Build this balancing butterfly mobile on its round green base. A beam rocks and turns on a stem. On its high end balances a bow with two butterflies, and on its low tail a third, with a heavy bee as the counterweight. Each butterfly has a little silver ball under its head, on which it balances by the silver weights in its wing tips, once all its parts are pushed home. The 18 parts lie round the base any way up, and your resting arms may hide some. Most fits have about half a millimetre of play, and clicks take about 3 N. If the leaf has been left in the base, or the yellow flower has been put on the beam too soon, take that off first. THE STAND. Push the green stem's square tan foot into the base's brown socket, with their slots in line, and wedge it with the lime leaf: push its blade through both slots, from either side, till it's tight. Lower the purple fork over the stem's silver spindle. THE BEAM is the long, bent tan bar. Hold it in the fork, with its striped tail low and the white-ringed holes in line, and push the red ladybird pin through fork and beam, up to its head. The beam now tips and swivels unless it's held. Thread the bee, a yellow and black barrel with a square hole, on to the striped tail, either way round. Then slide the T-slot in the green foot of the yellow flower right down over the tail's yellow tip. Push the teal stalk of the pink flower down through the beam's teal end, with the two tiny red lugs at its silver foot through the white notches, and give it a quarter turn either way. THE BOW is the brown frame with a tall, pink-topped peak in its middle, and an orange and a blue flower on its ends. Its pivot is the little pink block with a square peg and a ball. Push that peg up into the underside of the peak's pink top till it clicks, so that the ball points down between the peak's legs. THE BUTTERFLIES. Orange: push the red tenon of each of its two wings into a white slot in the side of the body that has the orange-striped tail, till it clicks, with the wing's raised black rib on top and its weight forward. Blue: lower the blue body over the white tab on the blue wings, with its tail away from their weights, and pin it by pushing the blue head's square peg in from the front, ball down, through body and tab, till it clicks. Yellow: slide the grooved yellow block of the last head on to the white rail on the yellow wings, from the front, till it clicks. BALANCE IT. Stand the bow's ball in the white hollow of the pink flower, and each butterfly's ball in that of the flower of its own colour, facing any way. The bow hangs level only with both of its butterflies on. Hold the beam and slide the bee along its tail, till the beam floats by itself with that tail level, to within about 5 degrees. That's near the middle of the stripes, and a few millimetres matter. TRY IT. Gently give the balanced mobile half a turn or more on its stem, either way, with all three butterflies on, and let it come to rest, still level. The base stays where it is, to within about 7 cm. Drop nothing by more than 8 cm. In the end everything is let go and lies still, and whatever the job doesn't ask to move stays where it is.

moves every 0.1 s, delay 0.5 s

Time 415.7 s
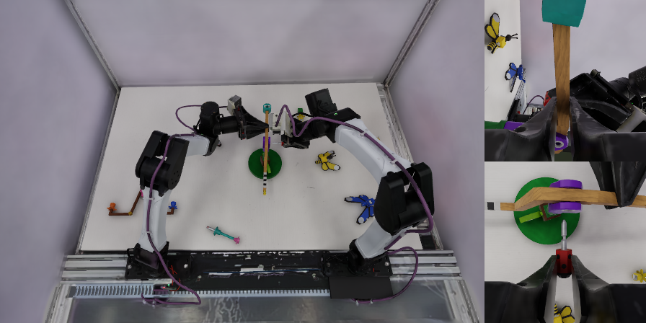C561 R526701380432570521506476597015 L516700394598504520501401516012

R498489497503500502490
R498493498
hold
R499503500
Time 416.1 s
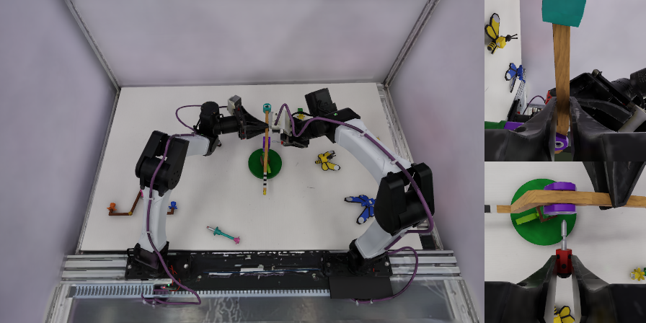C561 R526701380432570523507476597015 L516700394598504520501401516012

R499504499
R499503500
R499503500
R499503500
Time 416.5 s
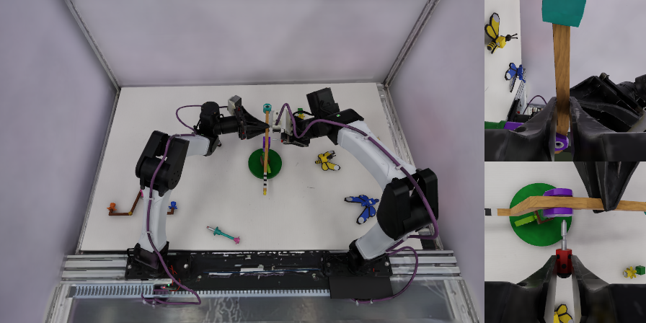C561 R526697380431568525508472596015 L516700394598504519501401516012

R499502500
R499503500
R499503500
R500502500
R499502500
R499502500
R499502500
R500502500
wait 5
R499500499
